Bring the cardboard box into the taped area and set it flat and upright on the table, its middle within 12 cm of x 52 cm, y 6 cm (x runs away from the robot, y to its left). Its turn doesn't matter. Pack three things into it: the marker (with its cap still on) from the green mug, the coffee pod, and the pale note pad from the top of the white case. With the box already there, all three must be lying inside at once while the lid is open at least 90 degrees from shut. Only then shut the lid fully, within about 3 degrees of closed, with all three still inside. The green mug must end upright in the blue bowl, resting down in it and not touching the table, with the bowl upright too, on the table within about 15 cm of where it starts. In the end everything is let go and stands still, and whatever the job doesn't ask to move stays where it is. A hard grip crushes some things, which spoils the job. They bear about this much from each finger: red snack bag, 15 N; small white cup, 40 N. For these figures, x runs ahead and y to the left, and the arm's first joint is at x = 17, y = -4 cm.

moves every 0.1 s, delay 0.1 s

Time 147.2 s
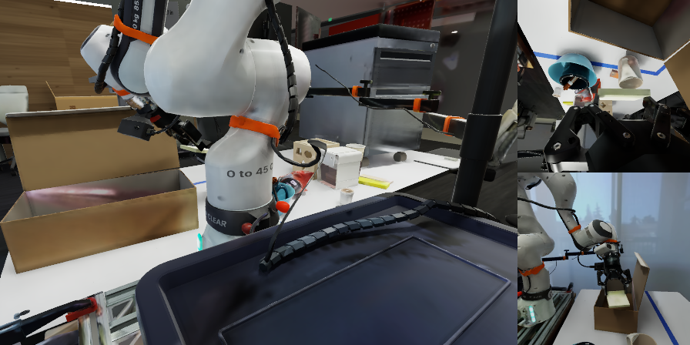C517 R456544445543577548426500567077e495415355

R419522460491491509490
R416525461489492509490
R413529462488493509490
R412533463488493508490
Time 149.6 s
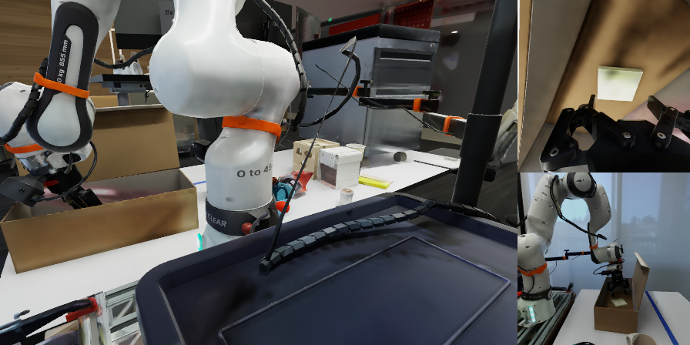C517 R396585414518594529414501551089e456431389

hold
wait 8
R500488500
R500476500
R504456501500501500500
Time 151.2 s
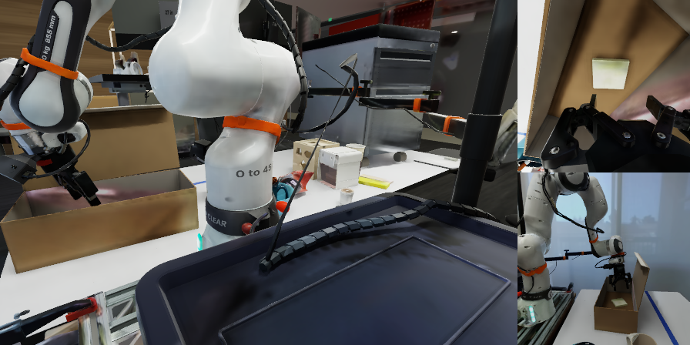C517 R396569417517595528417499555076e466424381

R589446525501513495495
R600461528501515495500
R603471529500516495500
R604480528500516496500
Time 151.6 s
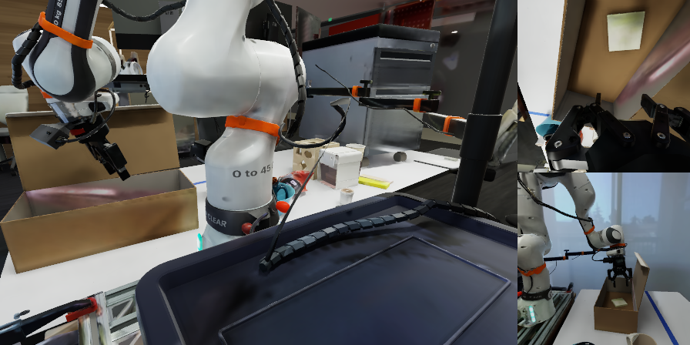C517 R415558426523594527424500565072e480417370

R602484526500517496500
R601486524500517496500
R599487523500517496500
R599487523501517495500
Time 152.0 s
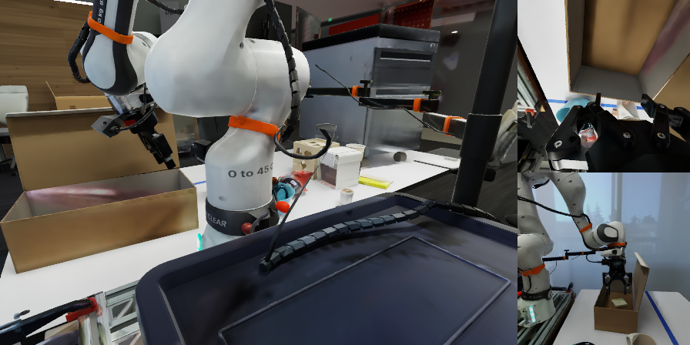C517 R444554438530593522438502578072e490415363

R599487522502517494500
R598488520503517493500
R598488518503517493500
R598489516503517492500
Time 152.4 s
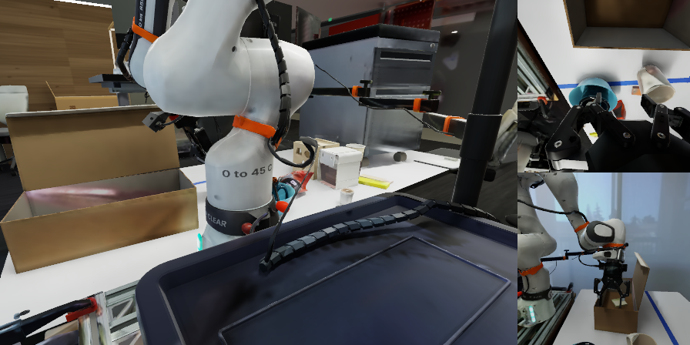C517 R472552447538591518454502589072e495415360

R598489515503518492500
R598491513503518492500
R597493512502518492500
R596496513502516494500
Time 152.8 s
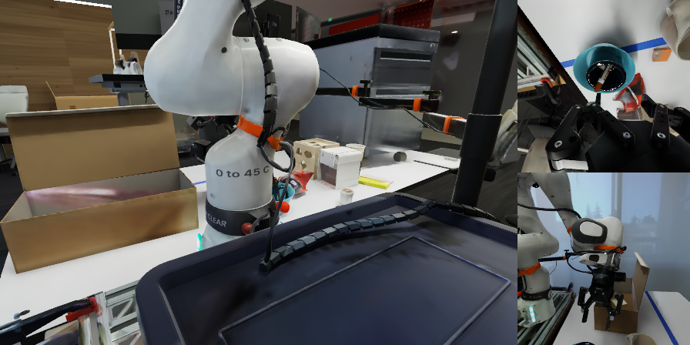C517 R501550454546588514470501595072e497415359

R594499515501515495500
R593505516500513497500
R593509517500512498500
R593514518499510500500
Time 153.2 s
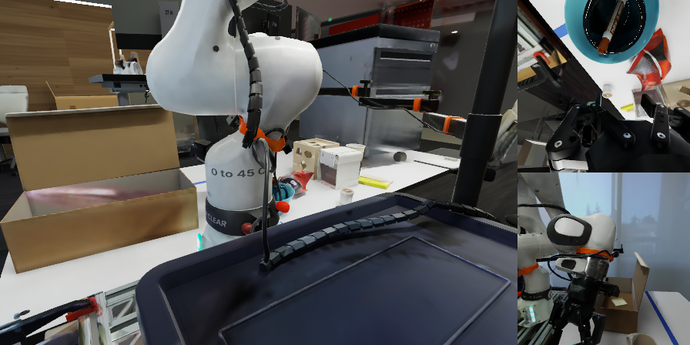C517 R533548458553585508487499599072e499415365

R593517518499508501500
R592524518498507501500
R591531518498506501500
R576543516498504501500
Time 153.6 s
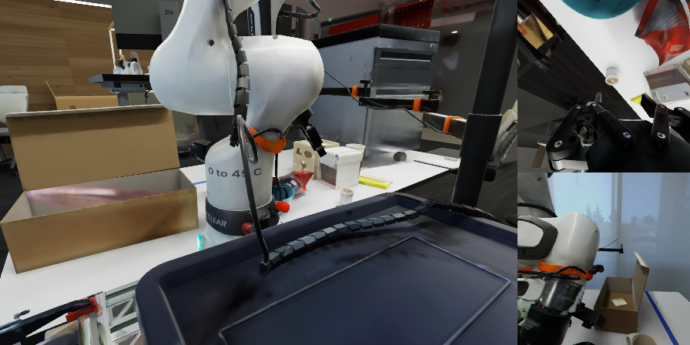C517 R557552461552585504496498600072e503417376

R562552515498502500500
R539551511
R522546510
R510530508
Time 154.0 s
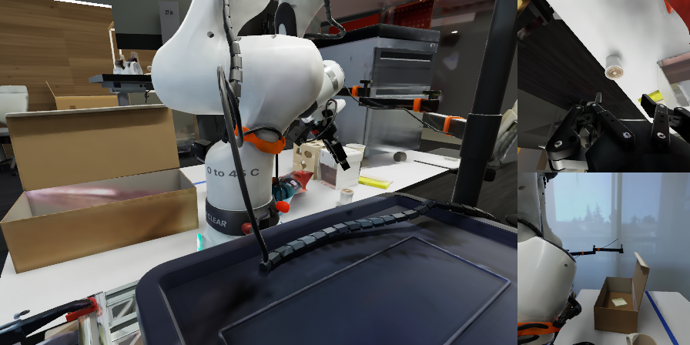C517 R575566464551586501499500600072e509423394

R505516507
R504505506
R503499504
R502498503
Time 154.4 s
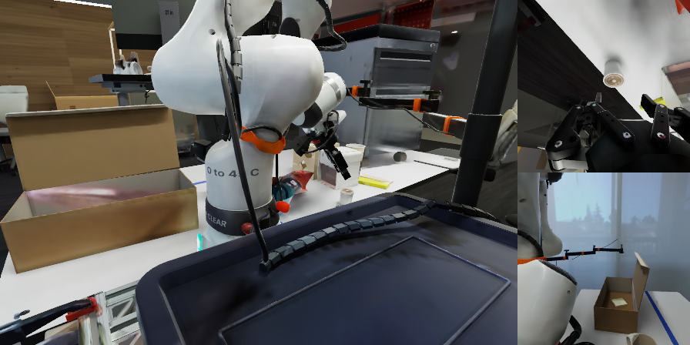C517 R575571465551586500499501600072e511426400

R502498502
R501499501
R501499501
hold
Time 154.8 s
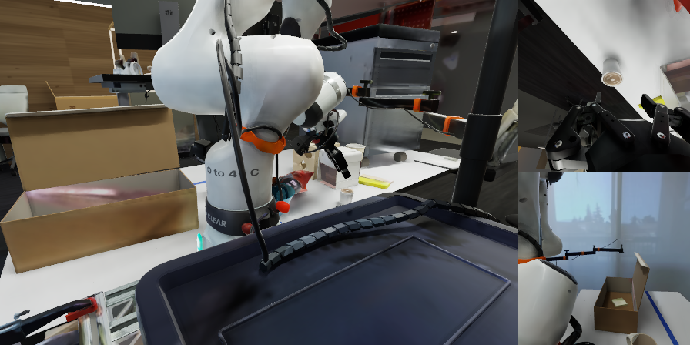C517 R576570465552586501499500600072e511427401

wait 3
R498508495
R495515492
R497530490
R500542489
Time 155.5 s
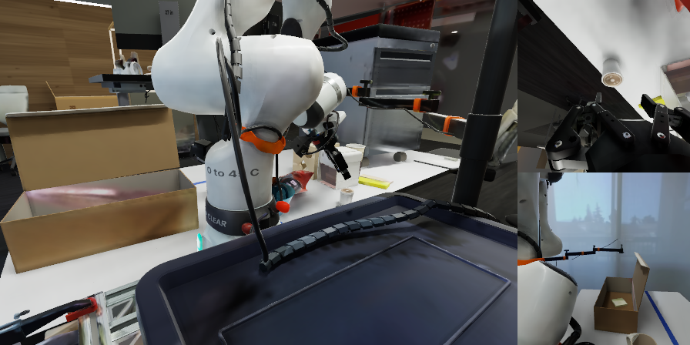C517 R576572465552585502498499600072e511427402

R506543491
R512540496
R515532502
R515525505
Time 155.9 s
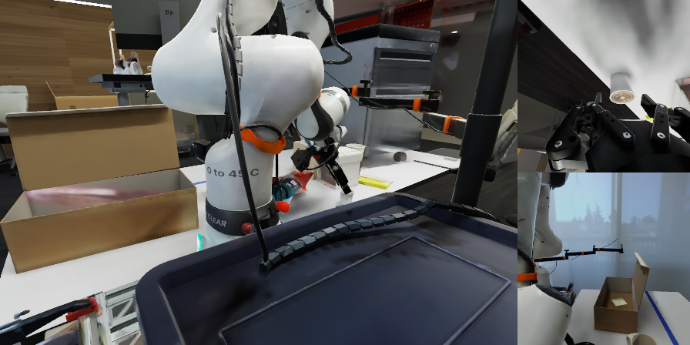C517 R577584461551586501499500600072e513433410

R511516505
R508509505
R505504504
R503501503
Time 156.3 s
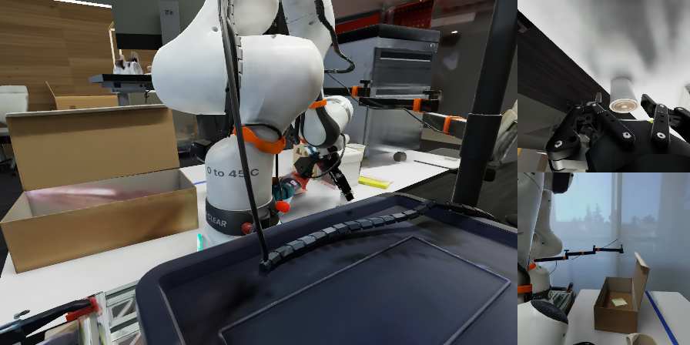C517 R579588462552586500499500600072e514437414

R503500502500500500471
R503501501500500500471
R502501501500500500474
R501502500500500500484
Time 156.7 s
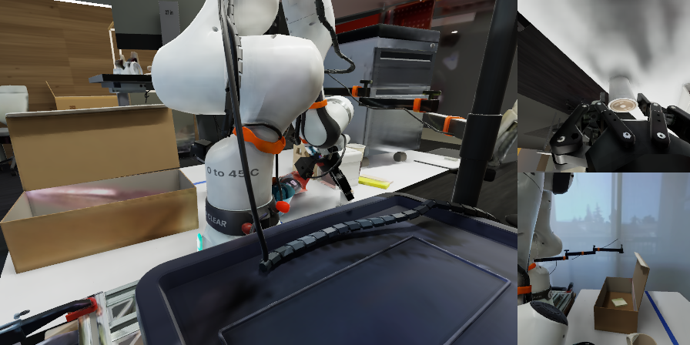C517 R580588462552586501499500600055e514437414

R500501500499500500493
hold
R496486500
R493471500
